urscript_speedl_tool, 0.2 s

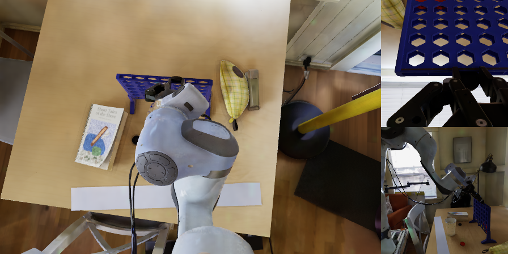R -39 712 232, 5 75 66, -100 0 7, 30. Camera 968, 0 99 16, 100 0 0

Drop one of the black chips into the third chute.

speedl(in_tool([-0.002, -0.001, -0.003, 0.00, 0.00, 0.00]), a=5)
rq_move(254)
